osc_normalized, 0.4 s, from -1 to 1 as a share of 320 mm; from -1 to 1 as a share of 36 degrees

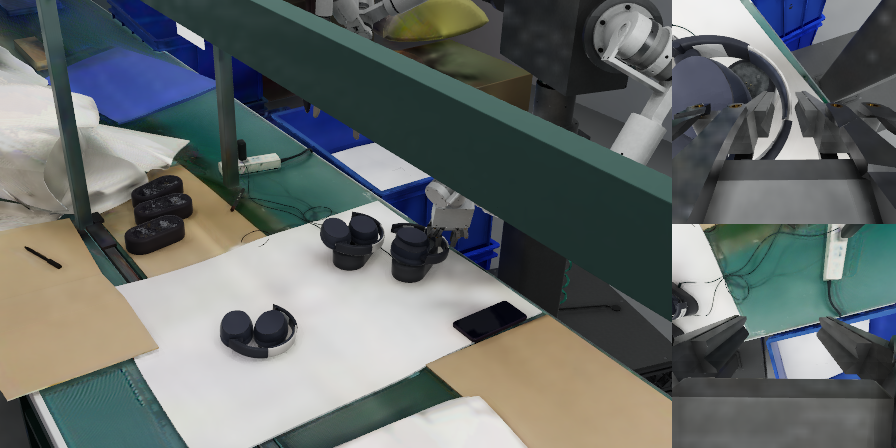R 413 -475 304, 5 1 -100, -2 -100 -1, 74. L 254 71 88, -18 -50 -85, -94 33 0, 25. Camera 1079 1700 1188, -27 -82 -50, -95 31 0

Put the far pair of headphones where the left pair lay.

[0.000, 0.000, 0.000, 0.000, 0.000, 0.000, -1.00, -0.001, 0.004, 0.024, 0.007, 0.002, 0.001, 0.29]
